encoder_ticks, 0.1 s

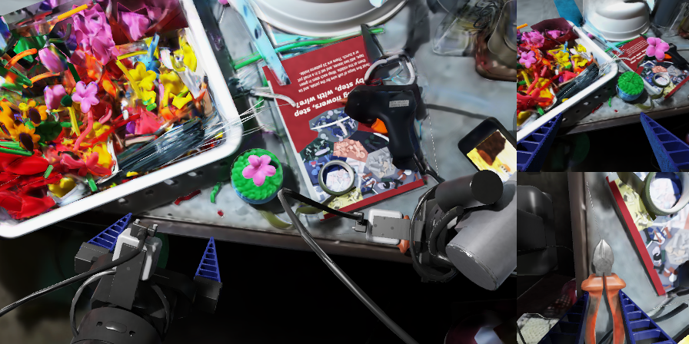R joints -34 -34 53 -93 -43 73 -128, 301 -106 22, 2 21 -98, 100 3 3, 39. L joints 49 17 -12 -140 11 28 93, 245 220 165, 80 -12 -59, -14 -99 1, 103. Camera 178 100 1062, 17 3 -98, 15 -99 0
1656,1661,2646,990,1560,2878,590,39,2600,2239,1914,458,2170,2370,3110,103

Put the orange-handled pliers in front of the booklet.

1655,1662,2646,993,1559,2880,590,0,2600,2239,1914,458,2170,2370,3110,103
